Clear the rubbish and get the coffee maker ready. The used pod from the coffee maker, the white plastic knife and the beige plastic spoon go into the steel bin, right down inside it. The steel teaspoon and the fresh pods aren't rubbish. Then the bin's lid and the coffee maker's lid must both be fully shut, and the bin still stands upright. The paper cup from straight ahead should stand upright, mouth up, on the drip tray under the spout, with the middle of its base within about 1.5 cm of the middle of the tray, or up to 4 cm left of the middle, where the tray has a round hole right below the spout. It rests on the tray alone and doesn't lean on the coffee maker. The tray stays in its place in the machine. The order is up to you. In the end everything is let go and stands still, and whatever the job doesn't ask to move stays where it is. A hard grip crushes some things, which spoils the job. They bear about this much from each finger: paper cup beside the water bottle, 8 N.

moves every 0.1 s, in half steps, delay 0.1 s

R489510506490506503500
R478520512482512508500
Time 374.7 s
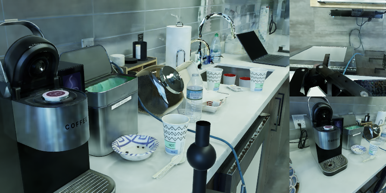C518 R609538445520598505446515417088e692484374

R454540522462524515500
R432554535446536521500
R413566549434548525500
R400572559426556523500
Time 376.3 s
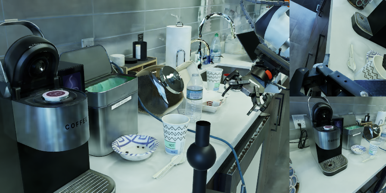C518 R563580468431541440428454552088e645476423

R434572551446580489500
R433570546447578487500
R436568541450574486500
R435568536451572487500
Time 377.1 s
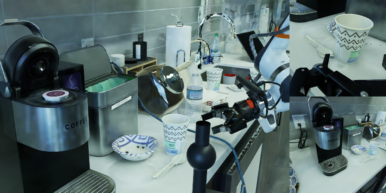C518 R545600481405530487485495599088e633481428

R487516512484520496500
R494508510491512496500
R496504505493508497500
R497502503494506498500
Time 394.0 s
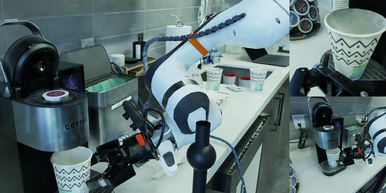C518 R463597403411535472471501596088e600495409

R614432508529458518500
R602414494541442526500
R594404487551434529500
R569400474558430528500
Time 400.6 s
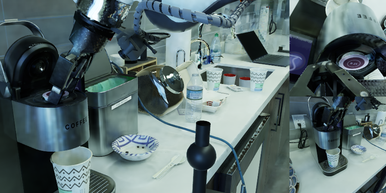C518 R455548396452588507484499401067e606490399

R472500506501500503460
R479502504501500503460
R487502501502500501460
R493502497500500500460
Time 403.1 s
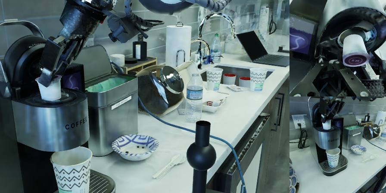C518 R451539398449586508482499402050e604491399

R606462496
R629472507500498494490
R629484540
R623494570502500496490
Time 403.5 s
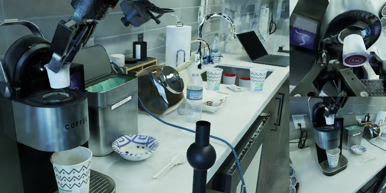C518 R457532398449586508482499402050e610487400

R611506608500500500490
R604514631499500502490
R599520644499502502490
R593522646497502503490
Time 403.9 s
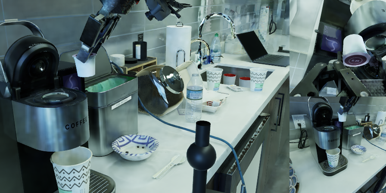C518 R467531415448585512480501402050e620481403

R586524643497504503490
R577526640497506503490
R564530639497512503490
R553532639497514503490
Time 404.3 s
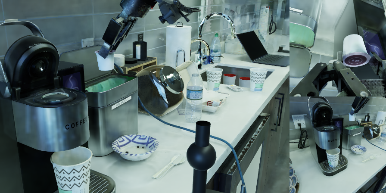C518 R475534441448584515475502403050e625478407

R541536638496518505490
R528540641496520505490
R518544641496522505490
R511544643497522503490
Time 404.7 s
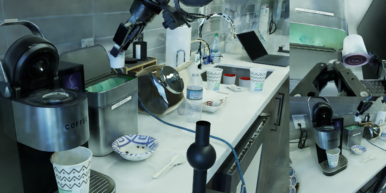C518 R479538465448583522464502407050e624479411

R504534627497520503490
R499526614496518505490
R494516582496514505490
R495510559496510505490
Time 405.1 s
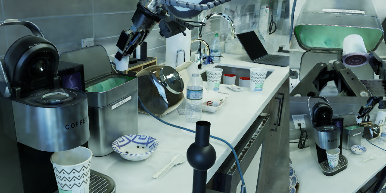C518 R481545486451582528454502411050e619483416

R497504529496506505490
R499498508494504504490
R501496498495502502490
R504494495495502502490
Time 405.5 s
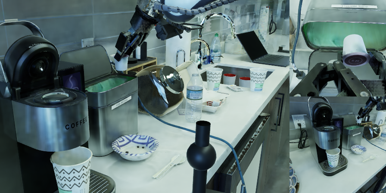C518 R479546492451582530451502413050e616485418

R507496494495502502490
R509498495495502502490
R509498495
R509498495
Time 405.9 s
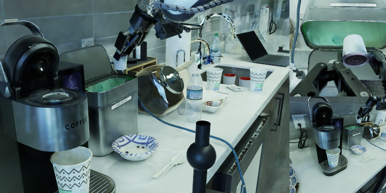C518 R479546492450582529450501413050e616485418

R509498495
R507498494
R507498492
R507500492
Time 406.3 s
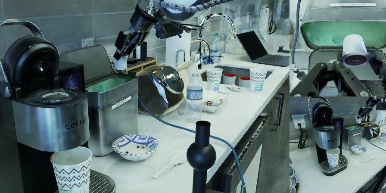C518 R479545492450582529450499414050e616485418

R507500494
R509502495
R508504497
R505504498
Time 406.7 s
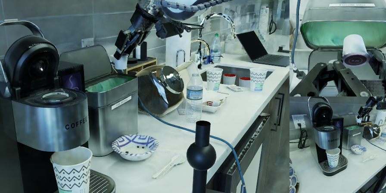C518 R480545491450582528450499413050e616485418

hold
hold
hold
hold
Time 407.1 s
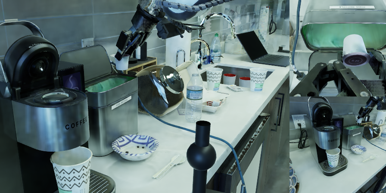C518 R480546491450582528450500413050e617484418

hold
R487512521498500499490
R473526539499500497490
R453552567498498495490
R433574594497498492490
R425596593493500486490
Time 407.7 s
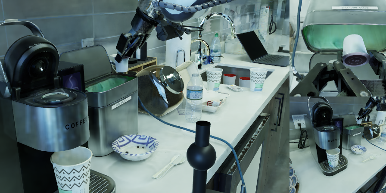C518 R479549494451583527451500413050e614487420

R423610583490500483490
R428616559488500482490
R434614544488500482490
R442606535489500485490
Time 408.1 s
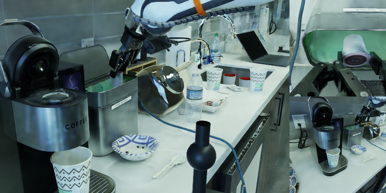C518 R474565503460589523451501413050e602499427

R450600532490500487490
R459588531490502492490
R466580529492502494490
R472566527493502497490
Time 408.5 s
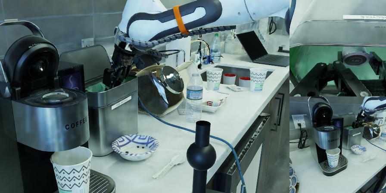C518 R469580504467592520452502412050e594512431

R477556525494502500490
R480546522
R483542519
R486530518
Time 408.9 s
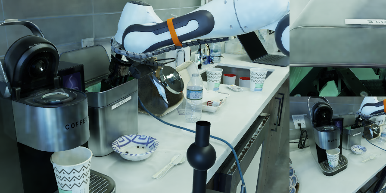C518 R467588506469593518452501412050e591519433

R489518517
R489510517497504503516
R489506517497504503516
R491506518497504503516
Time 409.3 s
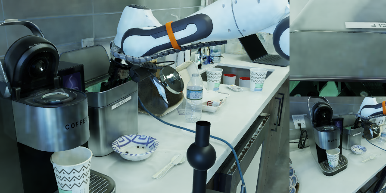C518 R467590506470594518452502412052e590521434

R491510516497504503511
R491508516
R491500511
R491490507
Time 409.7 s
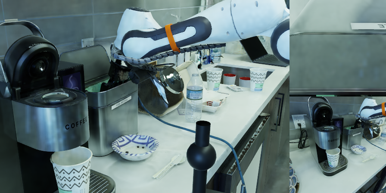C518 R467592507469594517452500413066e590523435

R493486501
R496488498
R499494497
hold
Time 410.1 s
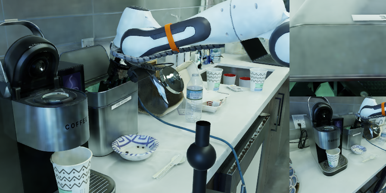C518 R465591508468593517451499413066e589524436

R504502500
R504504500
R504502500
R504502500
R504502500
R504502500
R504502500
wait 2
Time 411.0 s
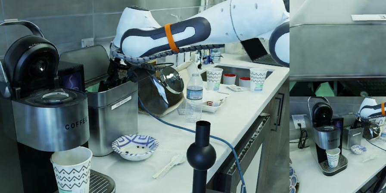C518 R465591508468593517451499413066e589524436

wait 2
R500496500
R500496500
R502496501
R502496501
R502496501
hold
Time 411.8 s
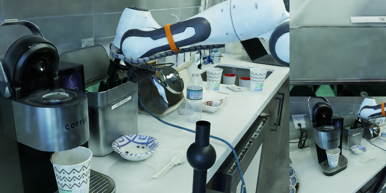C518 R465591508469593517451499413066e589524436

hold
hold
hold
hold
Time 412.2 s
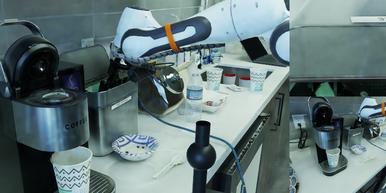C518 R466591508469593517451499413066e590523436

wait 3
R501476498
R503450497501500503500
R508414497502500505500
R511390494503500508500
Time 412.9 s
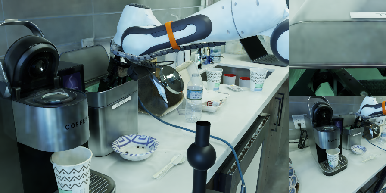C518 R465587508467593518451500413066e590522435

R522374488508500512500
R531368482508500516500
R549380470510496517500
R566392460508492516500
